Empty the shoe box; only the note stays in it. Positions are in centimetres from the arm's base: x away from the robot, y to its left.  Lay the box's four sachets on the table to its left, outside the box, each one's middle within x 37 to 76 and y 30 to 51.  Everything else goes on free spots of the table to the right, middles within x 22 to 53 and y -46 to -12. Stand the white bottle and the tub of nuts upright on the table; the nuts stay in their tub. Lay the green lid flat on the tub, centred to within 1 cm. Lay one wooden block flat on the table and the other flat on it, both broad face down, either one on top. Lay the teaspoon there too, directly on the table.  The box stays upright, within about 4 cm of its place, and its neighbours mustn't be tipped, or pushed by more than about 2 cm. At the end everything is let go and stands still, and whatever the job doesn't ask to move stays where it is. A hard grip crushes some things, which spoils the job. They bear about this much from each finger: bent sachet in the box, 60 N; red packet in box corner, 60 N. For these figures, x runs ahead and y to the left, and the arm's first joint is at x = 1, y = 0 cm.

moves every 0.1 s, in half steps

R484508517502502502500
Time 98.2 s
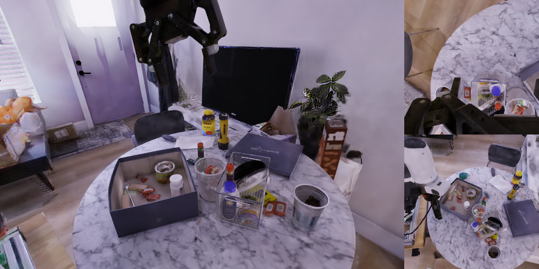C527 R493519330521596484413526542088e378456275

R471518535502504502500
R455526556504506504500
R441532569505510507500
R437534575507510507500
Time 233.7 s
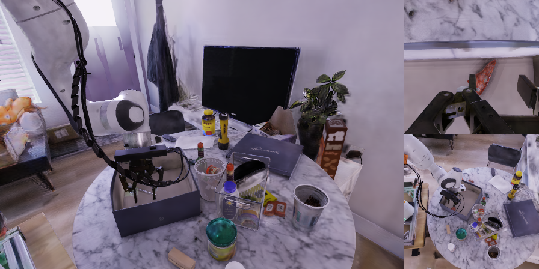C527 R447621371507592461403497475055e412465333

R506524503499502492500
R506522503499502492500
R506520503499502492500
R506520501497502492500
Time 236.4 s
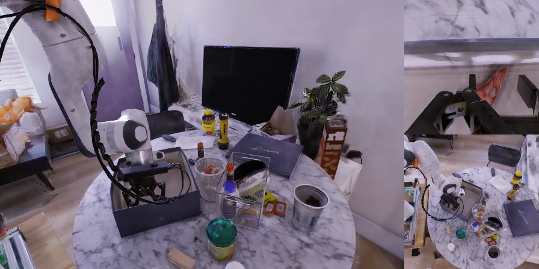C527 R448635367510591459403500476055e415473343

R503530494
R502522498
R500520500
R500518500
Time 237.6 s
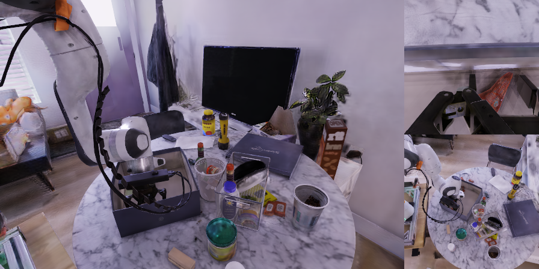C527 R449640366510591460403500476055e417476346

hold
R500502498500500500460
R500500498500500500460
R500500498500500500460
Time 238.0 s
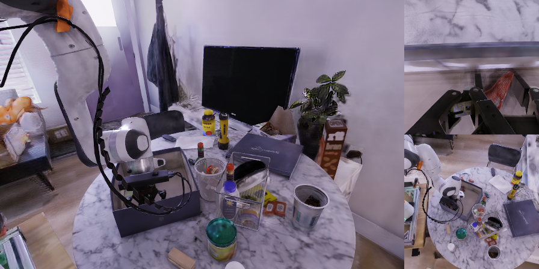C527 R449640366510591460403501476037e417476346

R500500500500500500460
R500500500500500500467
R500500500500500500477
R500500500500500500486
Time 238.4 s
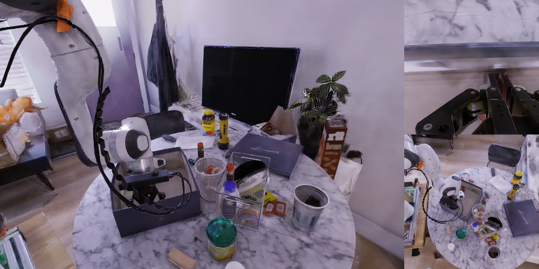C527 R449640366510591460403501476011e417476346

R498500500500500500489
R498500500500500500489
R495476506500500500489
R495452512
R470420539
R444392561
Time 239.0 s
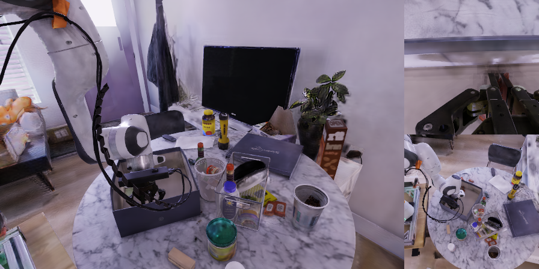C527 R448637369511591461403501476011e415474344

R416380583498498502490
R399378591498496502490
R404394580
R416412567498496502490
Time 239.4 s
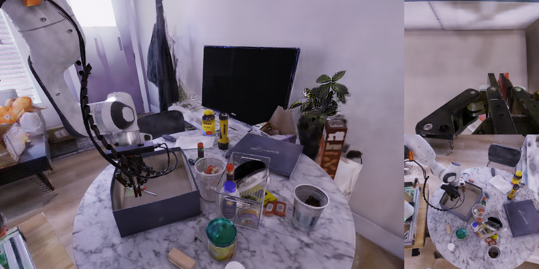C527 R436622383513592462404502473010e408467338

R427428554
R433438550496498504490
R433442550496498504490
R431442554496498504490
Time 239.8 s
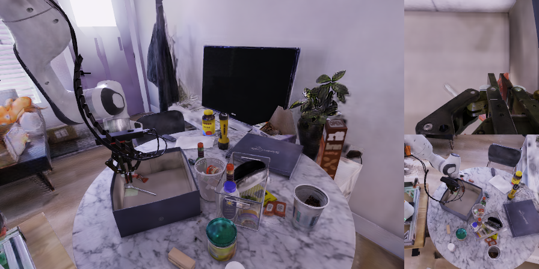C527 R428615391514592463405503470010e404465336

R429442556496498504490
R426442558496498504490
R424444557496498504490
R424448557494498503490
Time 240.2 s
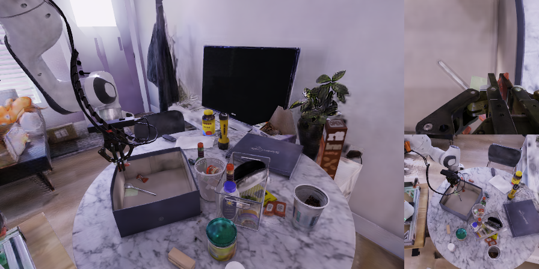C527 R419608401515592464405503468010e401465337

R422452557494498503490
R422458559494498503490
R420468563493498505490
R420476565493498505490
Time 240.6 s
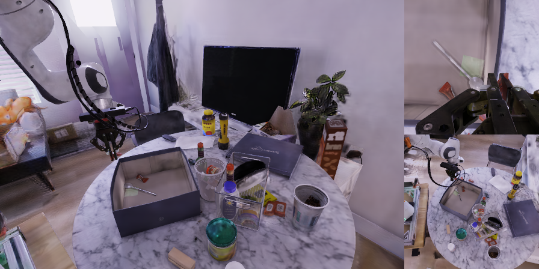C527 R410602410517592464406504465010e399466339

R420488567493498505490
R420496567493498505490
R420516565491498505490
R420530561491498505490
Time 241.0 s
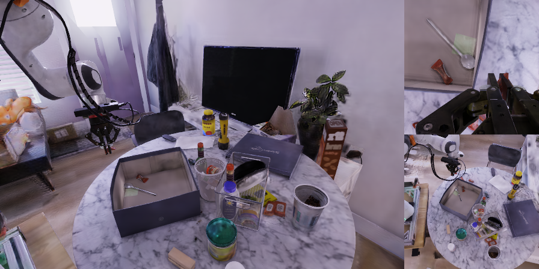C527 R400602420518592465407504463010e397471345

R433556550491498505490
R446574537492498503490
R466588523492498503490
R478594516494498503490
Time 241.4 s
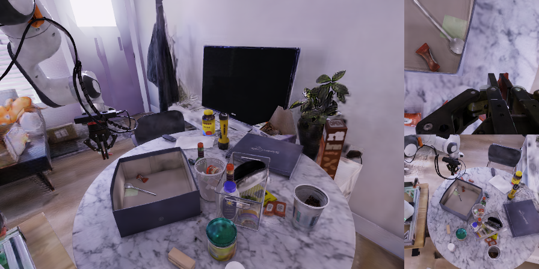C527 R394613424517591463408502461010e395478353

R487594513
R491594511498496502490
R493564511
R495558512
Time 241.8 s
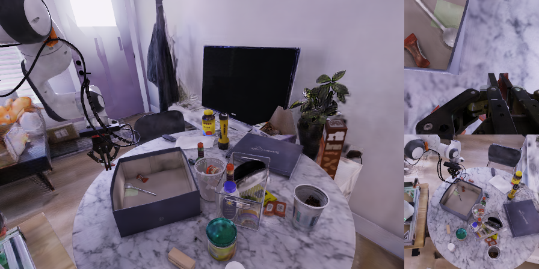C527 R393626424517591462408500460010e396486360

R495550512
R495548512
R493534509
R493532509
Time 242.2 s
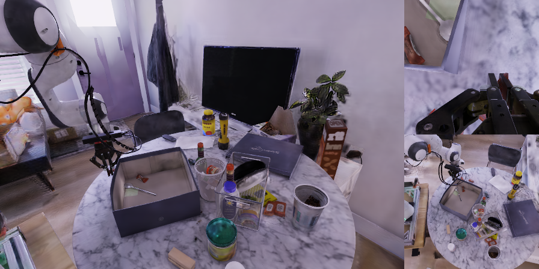C527 R393633424517591462408500460010e396490362

R493526509
R493524509
R493522509500498498490
R495522508
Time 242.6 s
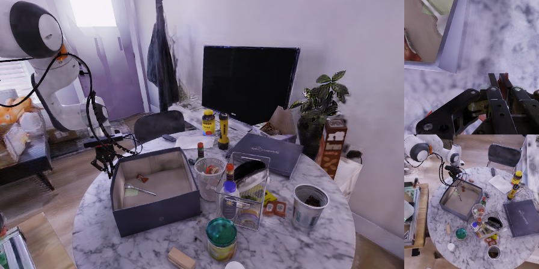C527 R393637424517591462408500460010e396493364

R493520507
R495514508
R495510508
R495508510
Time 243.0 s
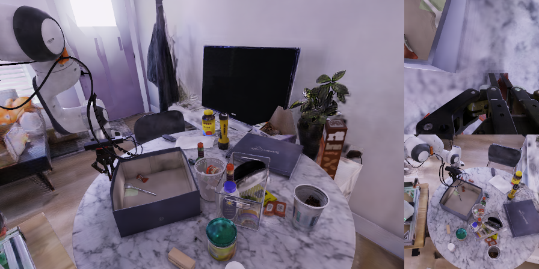C527 R393640424517591462409500460010e396494365

R495506508
R493506507
R493504507
R493502507
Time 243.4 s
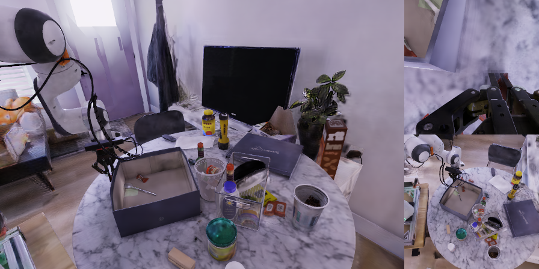C527 R393641424517591462409500460010e396495365

R495500508
R495500508
R495498506
R495498506
R496498502
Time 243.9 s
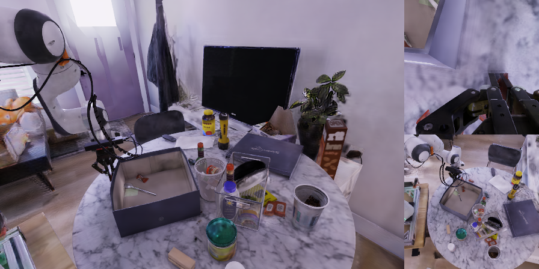C527 R392641425518591463409501459010e395496366

hold
hold
hold
hold
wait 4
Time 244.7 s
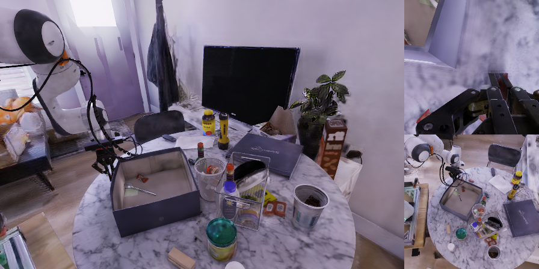C527 R392641425518591463409501459010e395496366

hold
hold
R498498500500500502520
R498498500500498502520
